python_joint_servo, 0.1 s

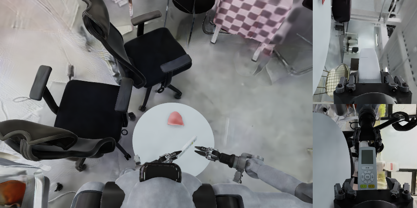R joints -73 0 -19 105 -60 21 52, 268 -201 174, 34 92 -16, 6 15 99, 73. L joints 82 -59 9 -106 -97 22 24, 250 -117 156, 42 -90 11, 6 14 99, 49. Camera -4 9 1279, 43 0 -90, 1 -100 0
right.servo_j([-1.273, -0.003, -0.325, 1.836, -1.053, 0.359, 0.907])
right.gripper.move(0.073)
left.servo_j([1.428, -1.037, 0.157, -1.849, -1.691, 0.376, 0.419])
left.gripper.move(0.049)

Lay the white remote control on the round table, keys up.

right.gripper.move(0.074)
left.servo_j([1.426, -1.038, 0.152, -1.854, -1.691, 0.372, 0.421])
left.gripper.move(0.034)
